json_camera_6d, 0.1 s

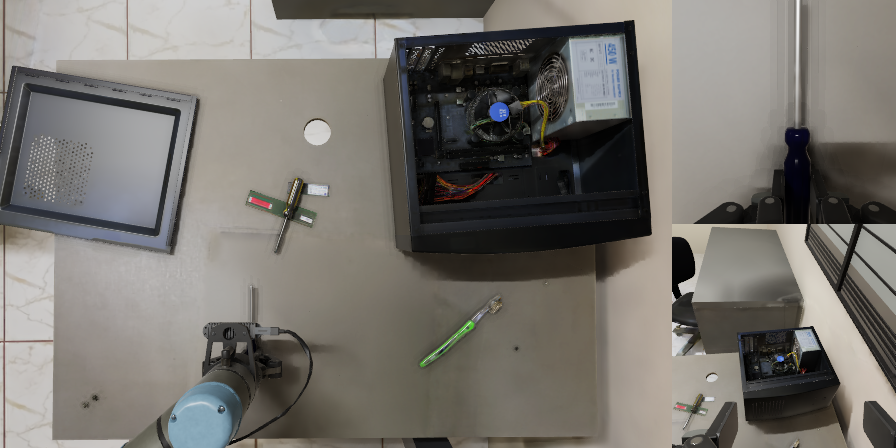R 171 313 160, 19 -78 59, 98 15 -11, 88. L -155 243 818, 0 3 100, 100 0 0, 20. Camera 842, 0 -2 -100
{"right": {"position": [0.171, 0.313, 0.160], "rotation": [0.001, -0.603, -0.798, 0.982, 0.151, -0.113], "gripper": 0.088}, "left": {"position": [-0.155, 0.243, 0.818], "rotation": [-0.004, -1.000, 0.031, 1.000, -0.004, 0.001], "gripper": 0.020}}

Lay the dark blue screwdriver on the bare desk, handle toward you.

{"right": {"position": [0.171, 0.313, 0.160], "rotation": [0.001, -0.603, -0.798, 0.982, 0.151, -0.113], "gripper": 0.088}, "left": {"position": [-0.154, 0.242, 0.817], "rotation": [-0.004, -1.000, 0.030, 1.000, -0.004, -0.001], "gripper": 0.040}}
